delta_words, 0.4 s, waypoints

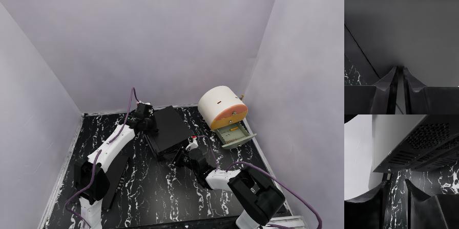R -43 763 381, -70 27 66, 49 86 17, 24. L -108 720 513, 24 77 60, 94 -33 5, 9. Camera 873, -2 76 65, 100 3 0

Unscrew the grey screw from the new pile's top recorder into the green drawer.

R left 5 up 13 away 16 tipaway 1 cw 1 tipleft 1 L left 1 down 7 near 3 tipnear 2 tipleft 1 close 1
